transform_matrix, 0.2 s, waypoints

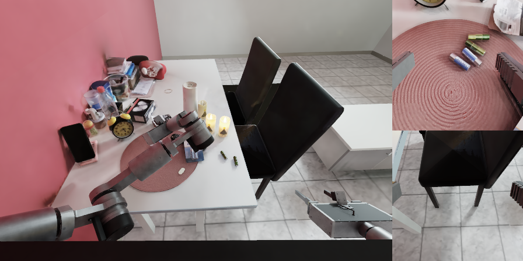R 394 -387 123, 78 3 -62, 2 -100 -2, 92. L 646 169 162, 52 49 -70, 69 -73 1, 68. Base. Camera 143 -2 674, 71 0 -71, 0 -100 -1
right matrix: 0.620 0.018 0.784 0.394 -0.006 -1.000 0.029 -0.387 0.785 -0.023 -0.620 0.123; gripper: 0.092
left matrix: 0.507 0.689 0.518 0.646 0.488 -0.725 0.486 0.169 0.711 0.006 -0.704 0.162; gripper: 0.068
base: 0.000 0.000 0.000

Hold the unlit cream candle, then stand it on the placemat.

right matrix: 0.622 0.019 0.783 0.394 -0.004 -1.000 0.028 -0.387 0.783 -0.021 -0.622 0.122
left matrix: 0.507 0.689 0.518 0.647 0.488 -0.725 0.486 0.170 0.711 0.006 -0.704 0.163
